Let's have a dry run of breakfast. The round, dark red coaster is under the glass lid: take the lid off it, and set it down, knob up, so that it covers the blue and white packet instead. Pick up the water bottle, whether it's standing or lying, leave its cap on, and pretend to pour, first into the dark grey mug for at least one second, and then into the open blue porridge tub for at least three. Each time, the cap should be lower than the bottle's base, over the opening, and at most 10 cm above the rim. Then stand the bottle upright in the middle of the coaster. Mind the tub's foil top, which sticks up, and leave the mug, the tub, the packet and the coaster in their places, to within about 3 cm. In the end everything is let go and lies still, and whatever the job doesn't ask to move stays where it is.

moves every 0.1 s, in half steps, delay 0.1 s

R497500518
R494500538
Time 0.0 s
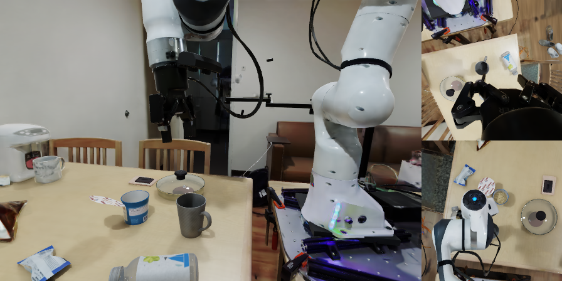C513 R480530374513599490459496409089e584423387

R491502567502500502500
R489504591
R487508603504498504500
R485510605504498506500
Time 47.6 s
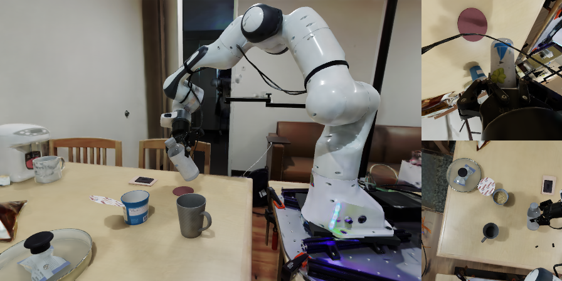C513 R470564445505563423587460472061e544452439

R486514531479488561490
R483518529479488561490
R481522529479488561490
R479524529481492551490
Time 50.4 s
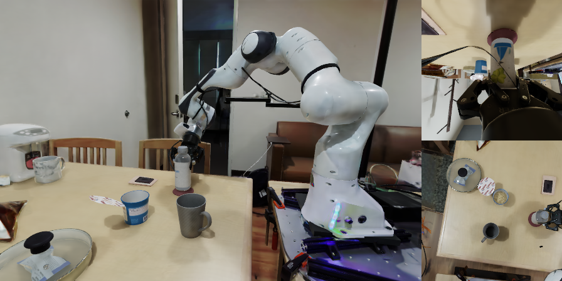C513 R469576455487549414599500485061e548466453

R502498498
R502498498
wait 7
R504500498
R504500496
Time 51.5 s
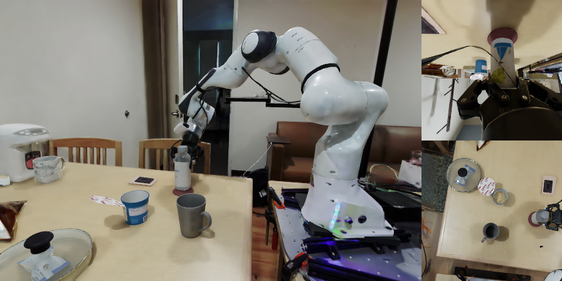C513 R469576455487550414599500485061e548466453

R504502496
R504502498
hold
hold
hold
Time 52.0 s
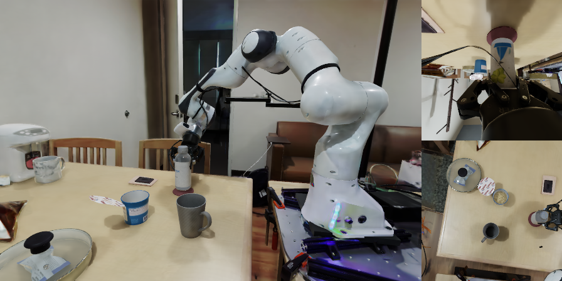C513 R470576455487550414599500485061e548465453

hold
R500508502
R502514500
R500514500
R498520500
R496524500
R496524502
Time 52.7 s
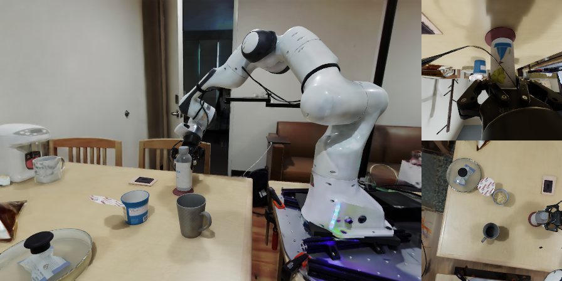C513 R470576454488549414599499485061e548465453

R494526502
R494528502
R492530504
R492532504
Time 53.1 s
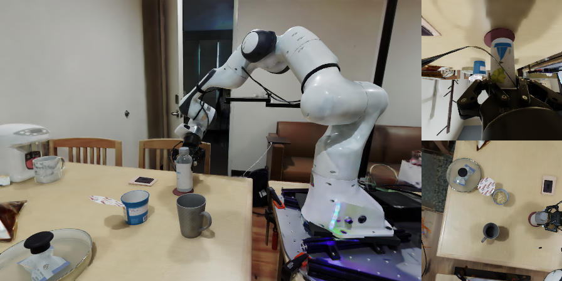C513 R471577454488550414599499485061e548465453

R492534504
R490534505
R490530505
R500500500500500500490
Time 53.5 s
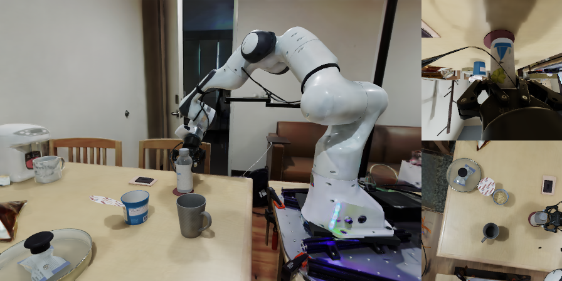C513 R471578454488550414599498485061e548466453

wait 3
R500500500500500500528
R500500500500500500528
R500500500500500500528
R500500500500500500520
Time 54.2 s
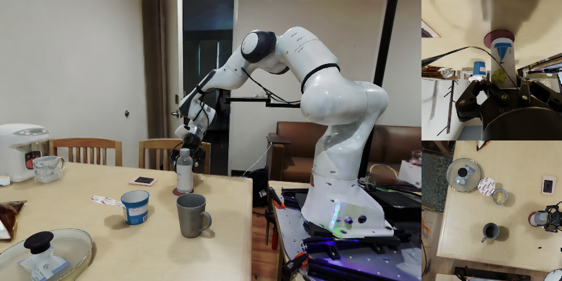C513 R471578454488550414599498485079e548466453

R500500500500500500510
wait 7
R503492516
R506482532
R509468554
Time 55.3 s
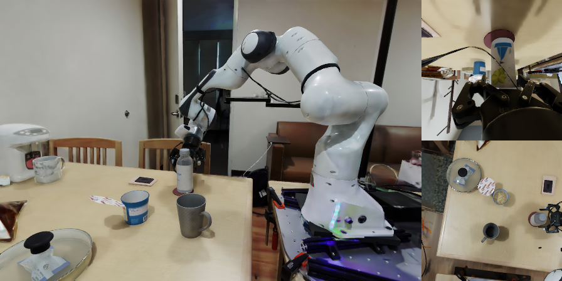C513 R471578455487550414599499484089e549466453

R510456572
R510446580
R510442582
R508446572
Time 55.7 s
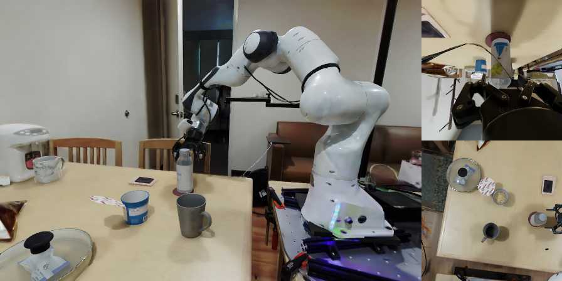C513 R473570464485550415599500483089e551465454

R507452562
R504464548
R504472538
R501486526
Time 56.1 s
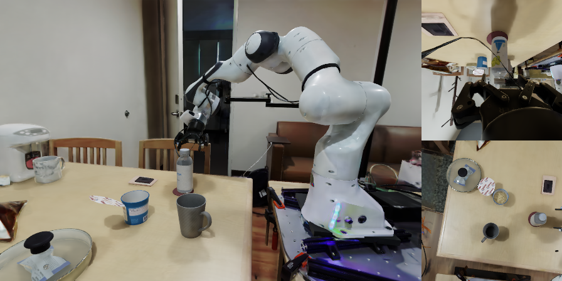C513 R474562471485550415599500483089e552465455

R501498518
R501506512
R503508510
R501508510
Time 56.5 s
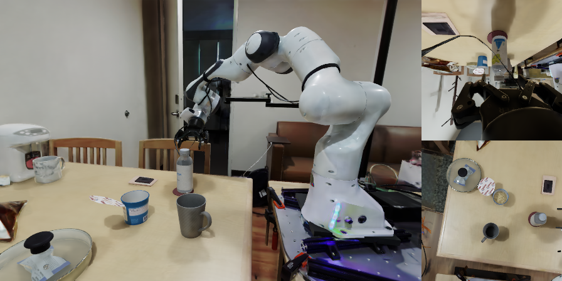C513 R474561472486550415599500484089e552466455

R499508512
R495508510
R494506508
R494504504
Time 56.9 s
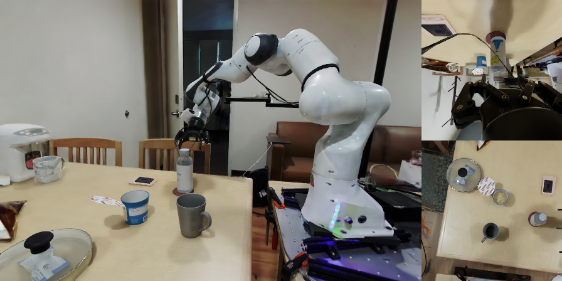C513 R474562473487549414599498484089e552467456

hold
hold
hold
R504498498
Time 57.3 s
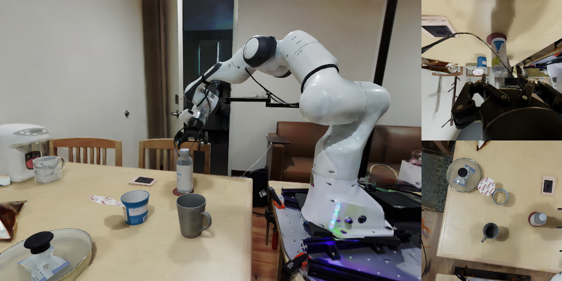C513 R473562474488550414599498485089e551469456

R504498498
R504498498
R504498498
R502498498
R502498498
R502498498
R502498498
R502498498
R502498496
R502498498
R502498498
R502498498
R502498498
R502498498
R502498498
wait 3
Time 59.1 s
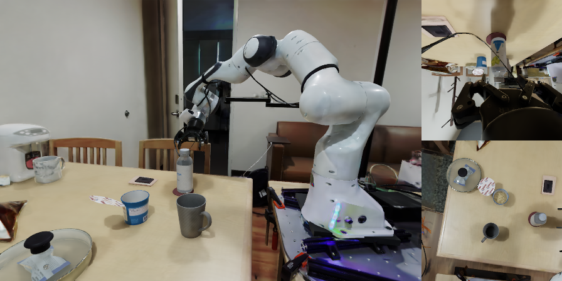C513 R474562473488550414599498485089e551468456

hold
hold
hold
hold
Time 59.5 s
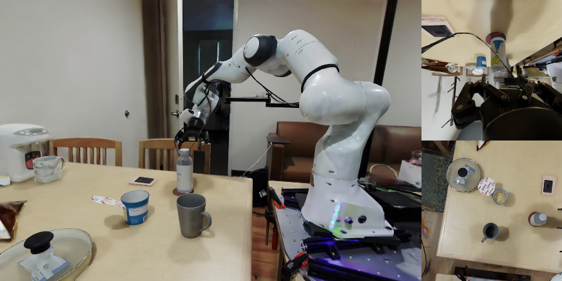C513 R474562473488550414599498485089e551468456

done
